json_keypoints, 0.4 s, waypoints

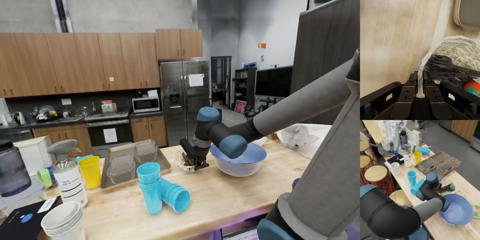R 381 -157 52, 26 -26 -93, 66 -65 37, 7. Camera 236 423 435, 32 -91 -25, -95 -32 -7
{"arm": {"points": [349.0, -125.3, 163.2, 371.6, -147.9, 46.7, 389.5, -165.5, 56.7]}}

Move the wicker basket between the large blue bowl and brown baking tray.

{"arm": {"points": [348.7, -124.7, 159.7, 373.6, -149.3, 44.4, 386.9, -162.3, 51.9]}}
